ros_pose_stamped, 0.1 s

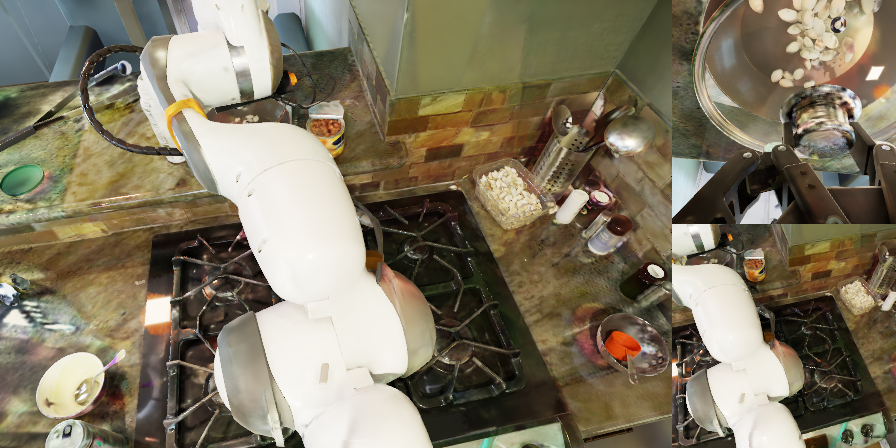R 882 126 310, 50 10 -86, -22 98 -2, 44. Camera 155 50 814, 58 -10 -81, -18 -98 0
pose: {position: {x: 0.8823, y: 0.1258, z: 0.3100}, orientation: {x: -0.108, y: 0.958, z: 0.022, w: 0.265}}
gripper: {position: 0.0438}

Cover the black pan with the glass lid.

pose: {position: {x: 0.8850, y: 0.1244, z: 0.3035}, orientation: {x: -0.108, y: 0.957, z: 0.025, w: 0.266}}
gripper: {position: 0.0040}
